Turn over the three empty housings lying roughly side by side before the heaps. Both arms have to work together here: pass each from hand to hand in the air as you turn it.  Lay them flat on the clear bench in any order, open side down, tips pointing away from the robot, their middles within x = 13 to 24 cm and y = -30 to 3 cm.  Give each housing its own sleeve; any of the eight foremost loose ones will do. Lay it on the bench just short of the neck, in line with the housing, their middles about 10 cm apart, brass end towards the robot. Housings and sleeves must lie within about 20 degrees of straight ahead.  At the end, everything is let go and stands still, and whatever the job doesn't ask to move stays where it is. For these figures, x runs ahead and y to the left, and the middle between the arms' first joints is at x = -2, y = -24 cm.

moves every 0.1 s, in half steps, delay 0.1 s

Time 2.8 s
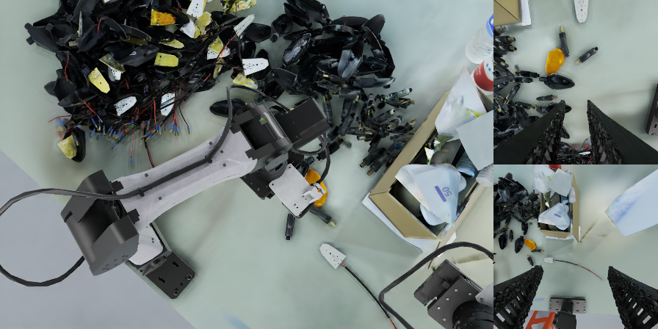C577 R580689251527589537577503436094 L517735297515598491421507439033

L510542471505558509500
L510544471505558509500
L510544471505560509500
L507544471505560509500
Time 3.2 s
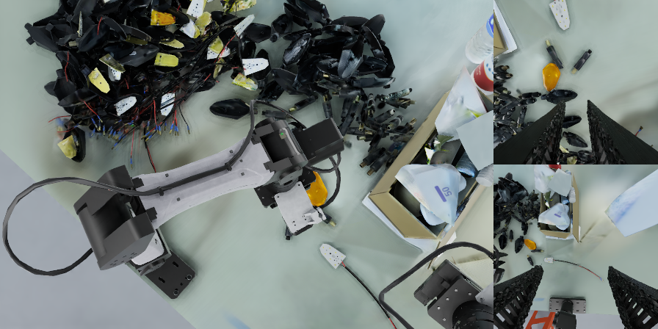C577 R580689251527589537577503436094 L521740293511599491407507463033

L507542471505558509500
L506542472505556509500
L503540475505552509500
L499534480503542510500
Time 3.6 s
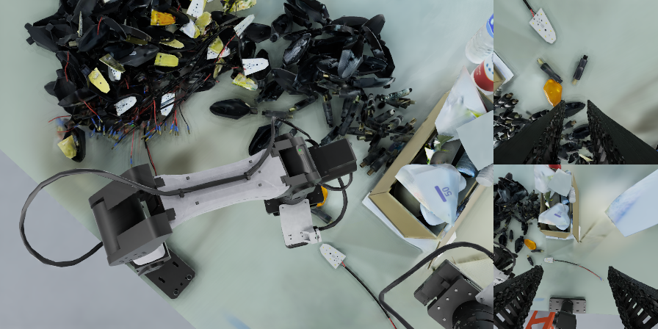C577 R580689251527589537577503436094 L524745290508599492401507486033

L496530483503536510500
L493526485502532509500
L493524485502530509500
L490524485500528510500
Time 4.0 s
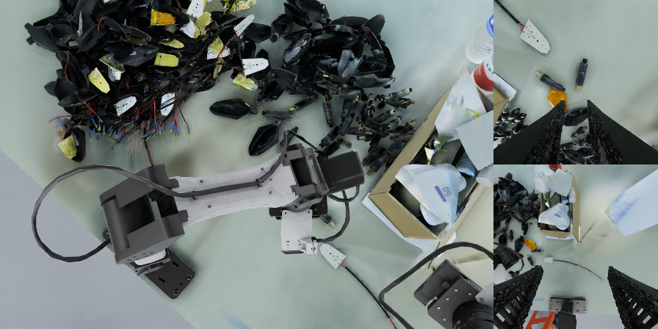C577 R580689251527589537577503436094 L526747288507600494400507502033

L486522486500522513500
L486522486500520513500
L487522487500522510500
L486518488500518510500
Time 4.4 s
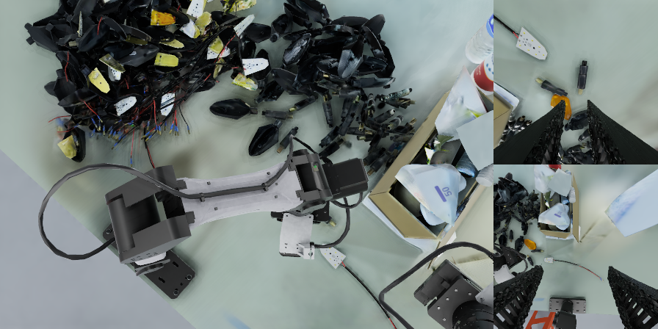C577 R580689251527589537577503436094 L527749287506600495401506511033

L484516490499512511500
L481514492497508513500
L478514492497506513500
L479512494498504510500
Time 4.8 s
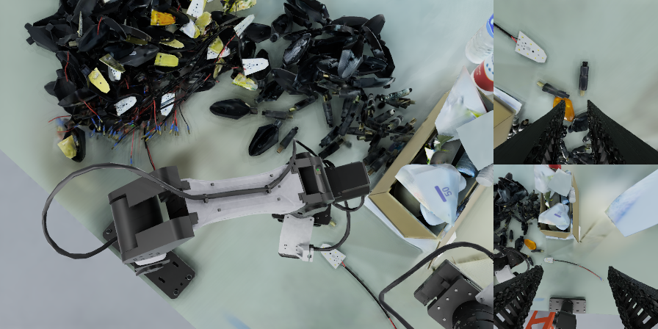C577 R580689251527589537577503436094 L528750287505600495401506514033

L481510492498504510500
L481510492498504510500
L482508494498502510500
L482506494498502507500
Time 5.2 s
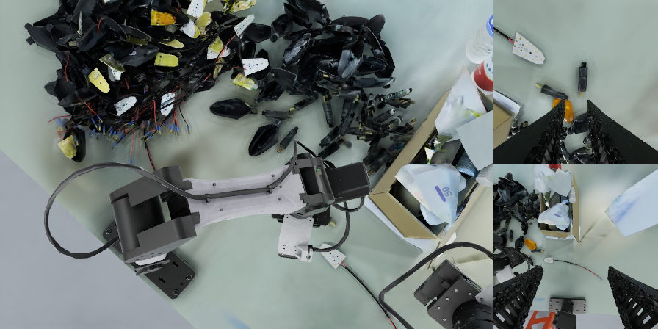C577 R580689251527589537577503436094 L527751286503600494401504516033

L486502496498500507500
L489500496
L496498498
hold
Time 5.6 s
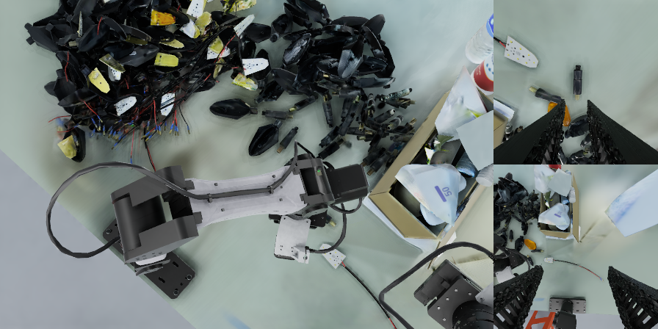C577 R580689251527589537577503436094 L525751286500600494401501516033

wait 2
L504498502
L504498502
L504498502
L503498500
L504496502
L504496502
L503504497
L501512494500502497500
L498526488
L496538488
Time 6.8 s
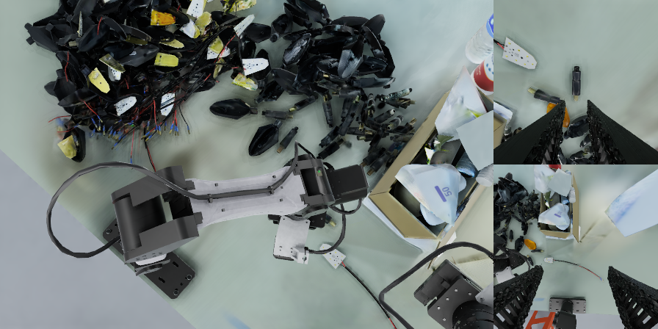C577 R580689251527589537577503436094 L524752285500600493401501517033

L497538490
L505534496502500493500
L510530500502500493500
L510530500502500493500
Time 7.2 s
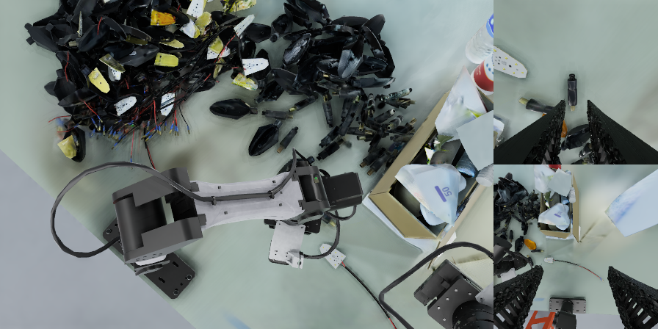C577 R580689251527589537577503436094 L523757284499600493402500518033

L508530501
L507524499
L506522501
L506524501
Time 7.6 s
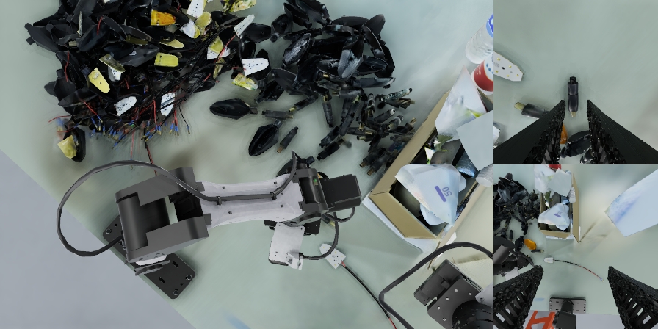C577 R580689251527589537577503436094 L523759284500600493402501519033

L504522502
L503518500
L504512502
L503510500
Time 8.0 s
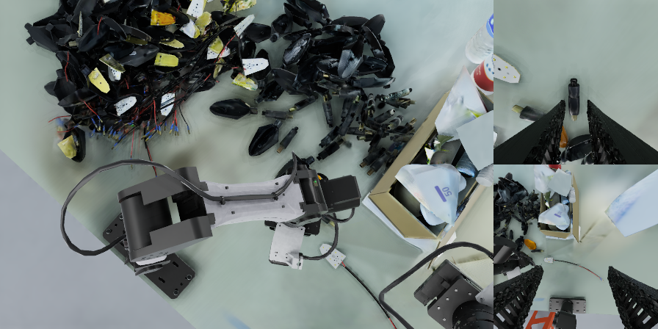C577 R580689251527589537577503436094 L524761284500600493402501519033

L503510500
L501510502
L501508502
L503504500
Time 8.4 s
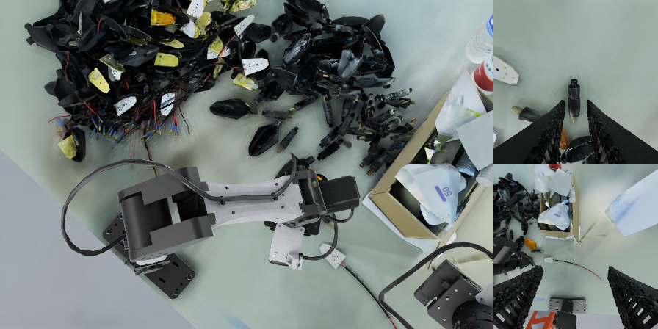C577 R580689251527589537577503436094 L524762284501600494402502519033

hold
hold
hold
hold
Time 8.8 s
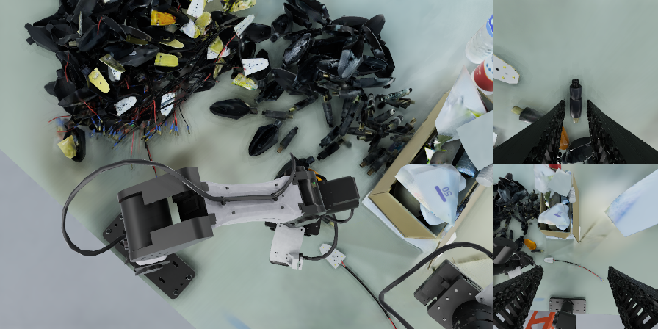C577 R580689251527589537577503436094 L524762284502600494402503518033

hold
L497500500498498501493
L497500500498498501493
L497500500500500500486
L497500500498500501486
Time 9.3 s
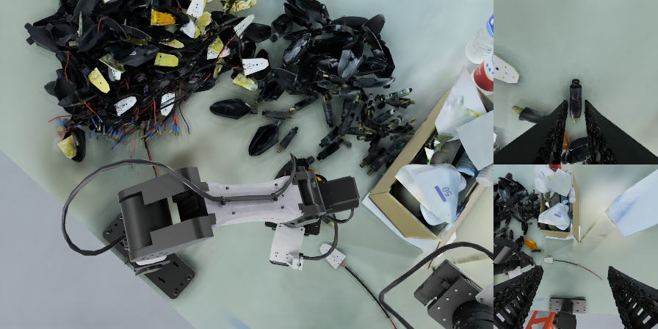C577 R580689251527589537577503436094 L524762284502600494402503518019

L499500498500500500488
L500498500500500500490
L500498500500500500491
L500498500500500500495
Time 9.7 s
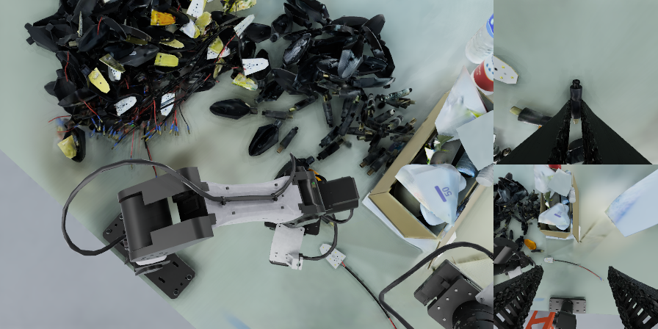C577 R580689251527589537577503436094 L524762284502600494402503518015

L500498500500500500495
L500488500500500500494
L500476500
L499452498500498500490
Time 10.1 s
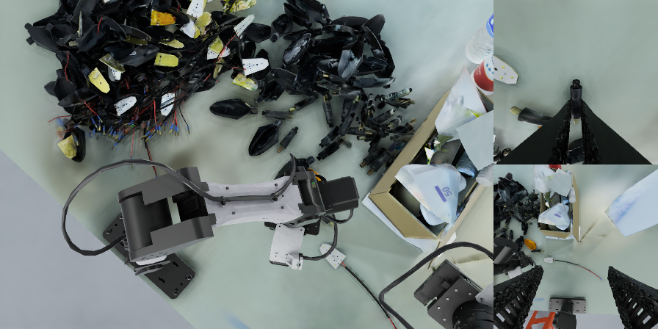C577 R580689251527589537577503436094 L524762284501600494402502518015

L497430500500496500490
L497422500500486497490
L496422498501476494490
L486442496500462497490
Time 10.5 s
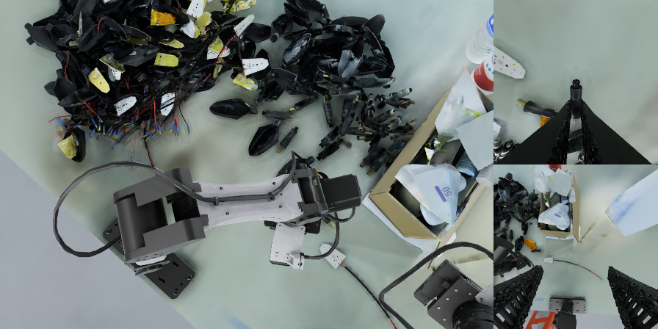C577 R580689251527589537577503436094 L523756284501600494401502513015

L481458495499454498490
L482468494497448497490
L479472494497444497490
L474478493499442498490
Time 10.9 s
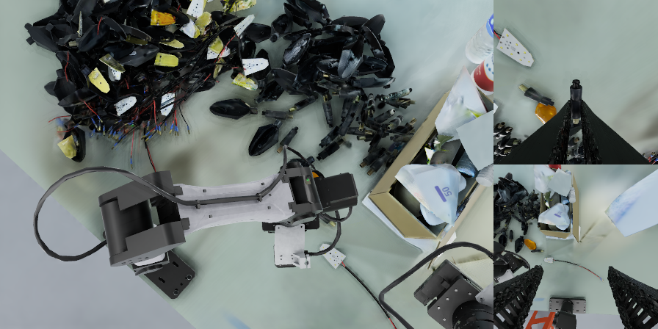C577 R580689251527589537577503436094 L520752283503600495401502487015

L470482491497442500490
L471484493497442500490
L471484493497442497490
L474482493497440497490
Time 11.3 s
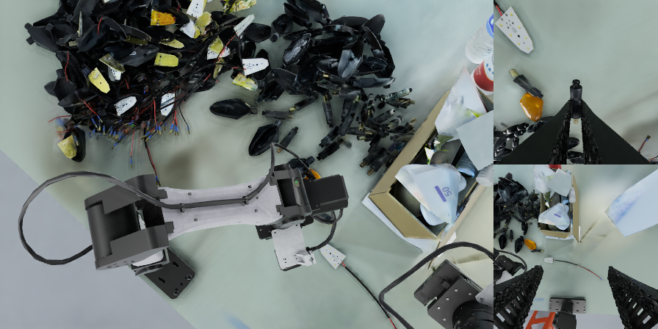C577 R580689251527589537577503436094 L516751282503600495408501461015

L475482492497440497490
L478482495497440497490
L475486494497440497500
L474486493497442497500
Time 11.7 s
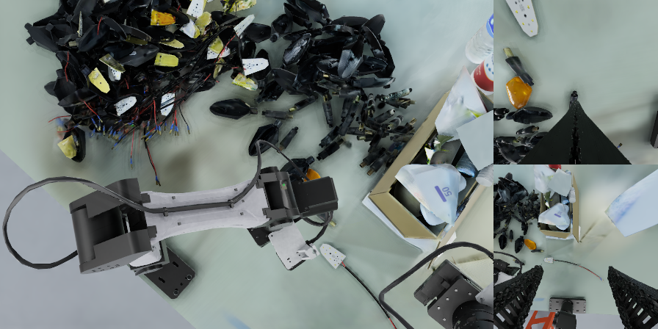C577 R580689251527589537577503436094 L513750281505600496421501439000

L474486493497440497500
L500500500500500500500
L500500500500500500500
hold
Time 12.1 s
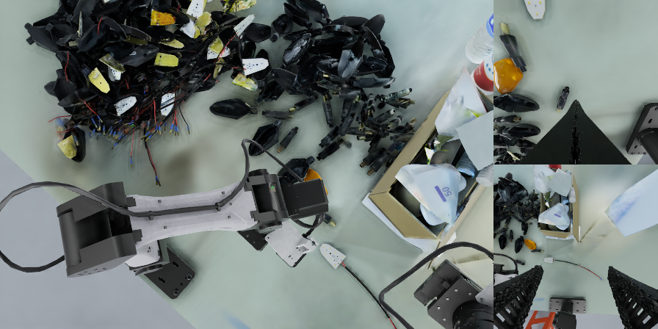C577 R580689251527589537577503436094 L511751280504600496430500428000

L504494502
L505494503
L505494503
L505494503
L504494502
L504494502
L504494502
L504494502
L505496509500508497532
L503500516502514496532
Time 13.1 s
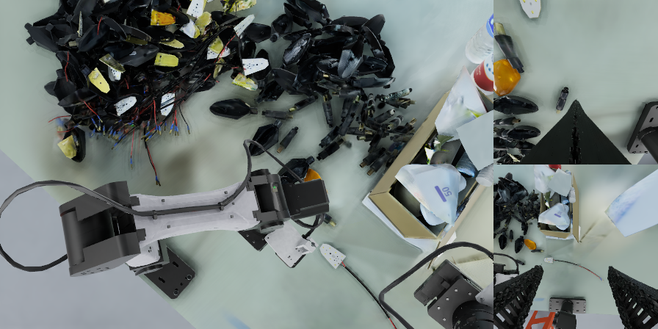C577 R580689251527589537577503436094 L511751281504600496429500429024

L502504532502528496517
L501508543501540494500
L502514550501548494500
L503520549501552494500
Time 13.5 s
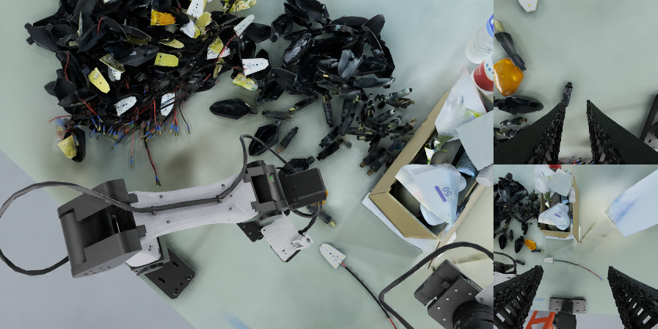C577 R580689251527589537577503436094 L510751286505600496421502439032

L506534536499544496500
L509540524499534496500
L507538512497524497500
L504538505499516498500
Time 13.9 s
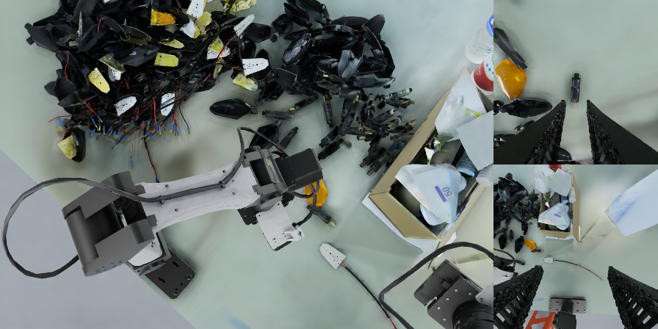C577 R580689251527589537577503436094 L510755291505600496412503453032

L504534502499508498500
L503534500
L503534500
L501530502
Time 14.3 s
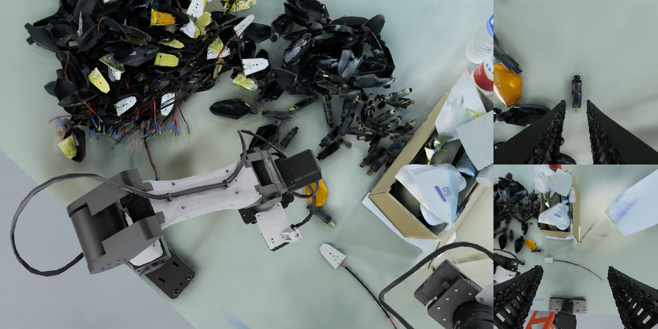C577 R580689251527589537577503436094 L511758291506600497410504456032

L500528500
L500530500
L497528500
L497524500
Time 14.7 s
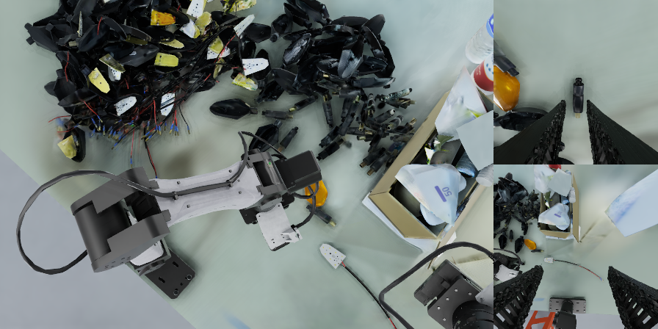C577 R580689251527589537577503436094 L511760291507600497410504456032

L497518500
L497514500
L496514498
L494514499
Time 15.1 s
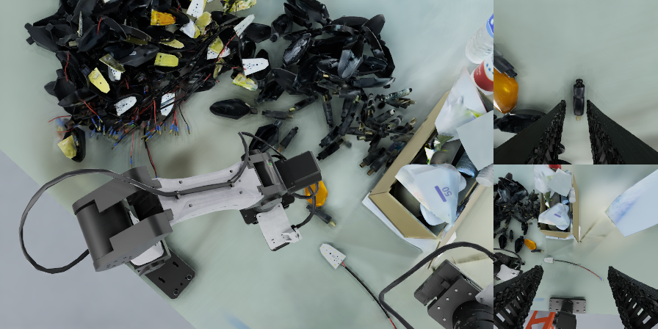C577 R580689251527589537577503436094 L511761291507600497410505456032

L494514499
L497508500
hold
hold
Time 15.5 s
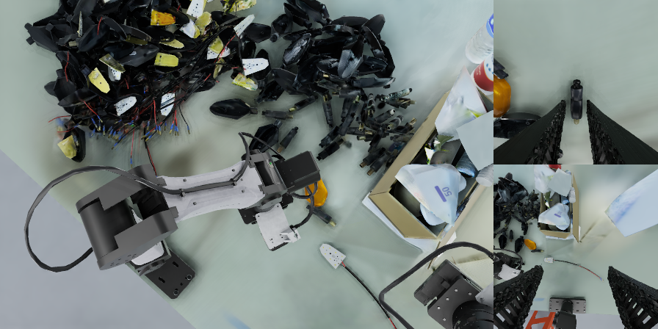C577 R580689251527589537577503436094 L510762292506600496410503456032

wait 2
L500502497
L500506497
L500504497497500500493
L499504498498500501493
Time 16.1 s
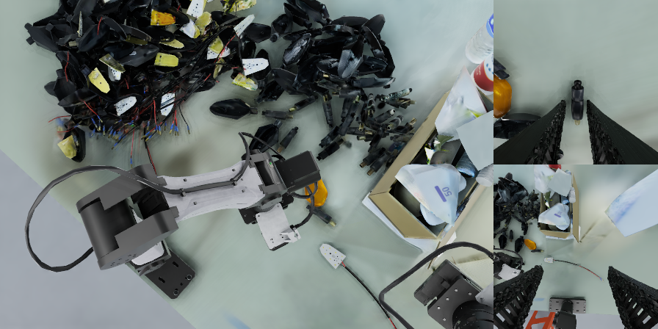C577 R580689251527589537577503436094 L511763291506600496410503456028

L500502500500500500486
L500500500500500500486
L500500500500500500488
L499500498500500500490
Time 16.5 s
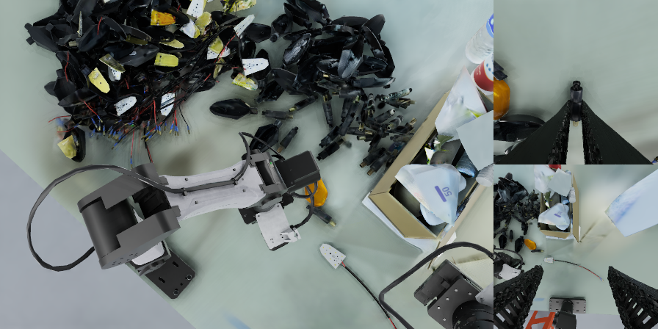C577 R580689251527589537577503436094 L511763292506600495410503456016

L499500498500500500491
L499500498500500500495
L499500498500500500495
L499488498500500500494
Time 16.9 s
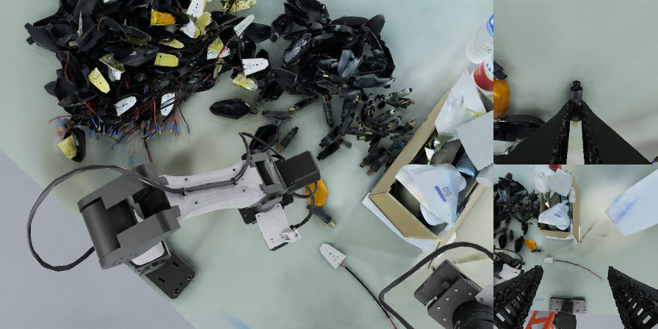C577 R580689251527589537577503436094 L511763292506600495410503456016

L499478498
L499454498
L497428497500496500490
L496420495499484498490
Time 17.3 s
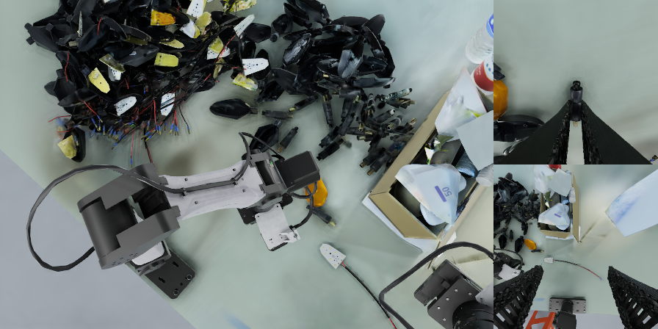C577 R580689251527589537577503436094 L509761291504600495410501456016

L498422494500472497490
L487446487499458498490
L482462484498450501490
L482468484497444500490
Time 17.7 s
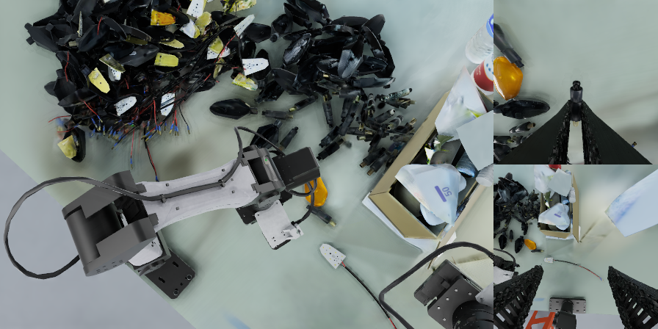C577 R580689251527589537577503436094 L509754291506600496417503444016

L479474481497440500490
L475480479498438501490
L473482476497438503490
L474484477497438503490
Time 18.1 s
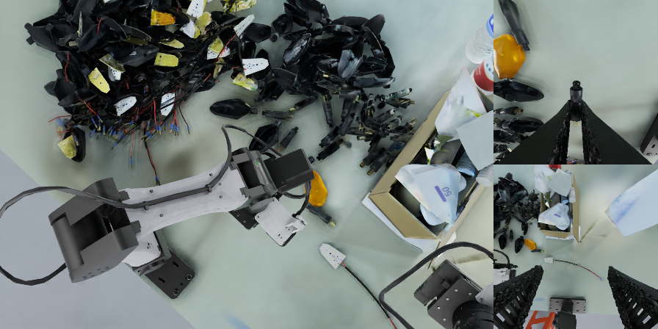C577 R580689251527589537577503436094 L507752289508600497436503423016

L475484479498438501490
L475484479498438501490
L475484479498438501490
L475484482500438500490
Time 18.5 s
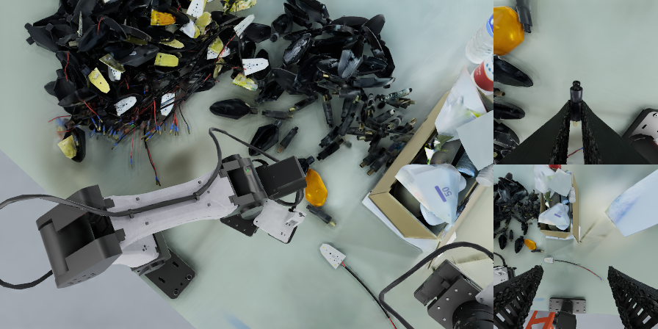C577 R580689251527589537577503436094 L504751286509600498460501408016

L475484482501438502490
L476488483501438502490
L476490486501436502490
L473492489503436503490
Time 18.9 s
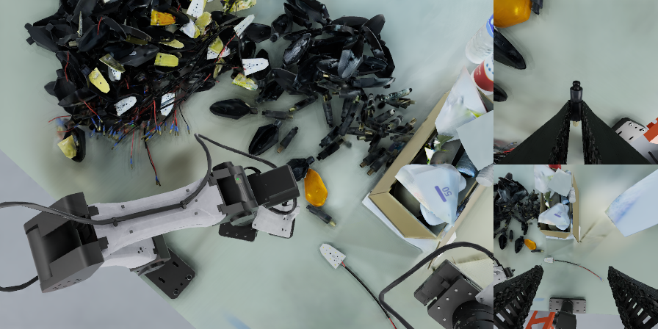C577 R580689251527589537577503436094 L501750284509600498487499401016

L473492489504436502490
L474494490504436502490
L475494492507436502490
L475494492507436502490
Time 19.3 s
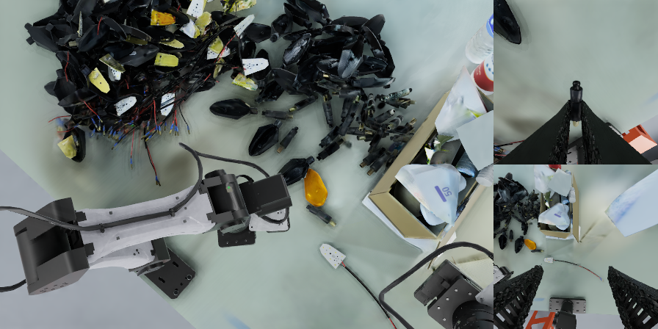C577 R580689251527589537577503436094 L498751281509600499516497401015

L475494494507436502490
L473494496507436502490
L475496497507436502490
L473496496507436502490
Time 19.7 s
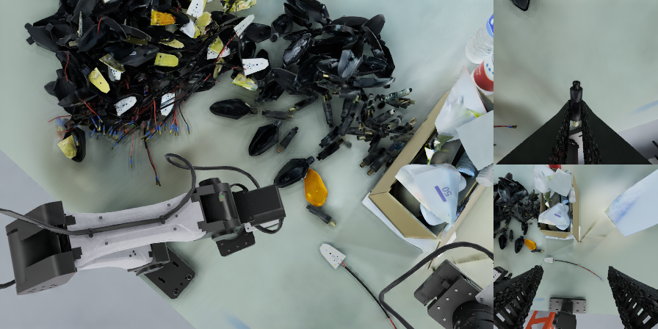C577 R580689251527589537577503436094 L496751278508600500543497410015

L473496496508436504490
L476502499510440502490
L477508500510444502490
L482520507508456501490
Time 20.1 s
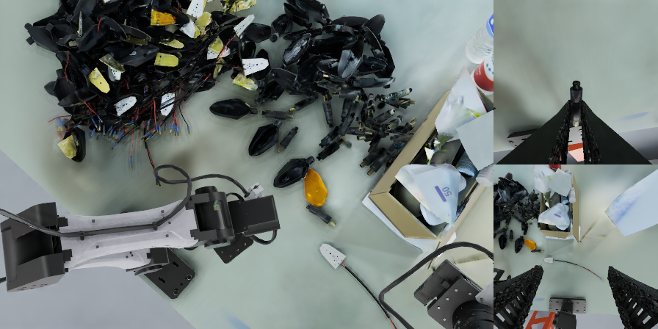C577 R580689251527589537577503436094 L491753275505600501567498426015

L490524510510468500490
L501524514512480496490
L511512517512486493490
L515510516512492493490
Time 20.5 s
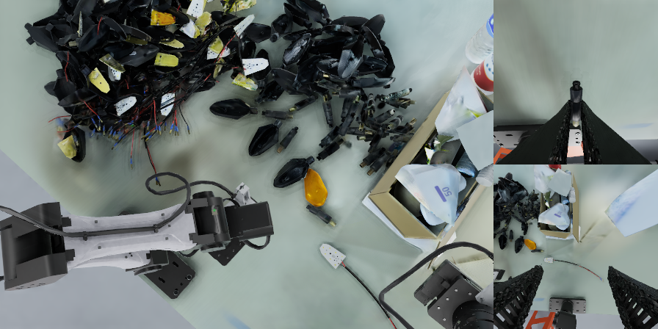C577 R580689251527589537577503436094 L489758275502600501574499433015

L515510516512494493490
L511514517512496496490
L511514517512496496490
L511510517512496496490
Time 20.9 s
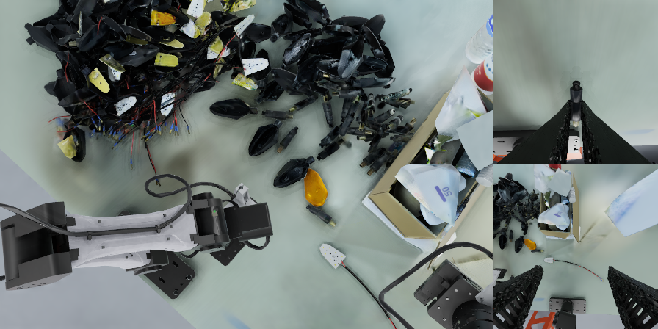C577 R580689251527589537577503436094 L489760275503600501575498434015

L512508518512498496490
L511508517512498496490
L511504517512498496490
L510500515512498496490
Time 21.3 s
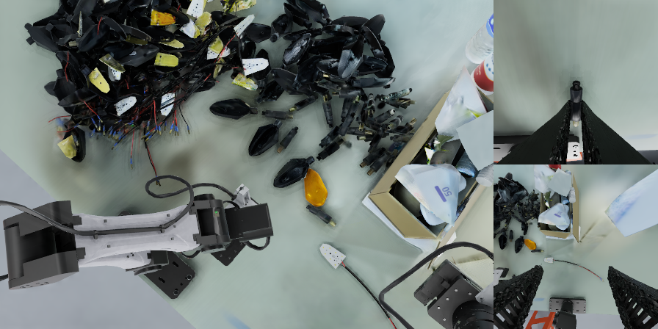C577 R580689251527589537577503436094 L490762275504600501575498434015

L510498515512498496490
L508496517513498497490
L507496515512496498490
L505496516512496498490
